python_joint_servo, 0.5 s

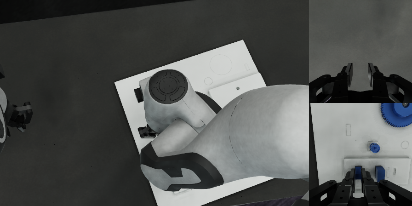R joints 16 14 10 -147 -8 161 -21, 397 -41 41, 0 0 -100, 17 -99 0, 9. L joints 14 -10 -9 -148 -2 139 -48, 430 290 181, 0 0 -100, 18 -98 0, 26. Camera 157 26 1007, 31 -6 -95, -18 -98 0
right.servo_j([0.278, 0.251, 0.176, -2.564, -0.135, 2.810, -0.368])
right.gripper.move(0.009)
left.servo_j([0.249, -0.172, -0.159, -2.588, -0.040, 2.418, -0.842])
left.gripper.move(0.026)

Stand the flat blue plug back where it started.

right.servo_j([0.260, 0.179, 0.203, -2.549, -0.087, 2.725, -0.405])
right.gripper.move(0.000)
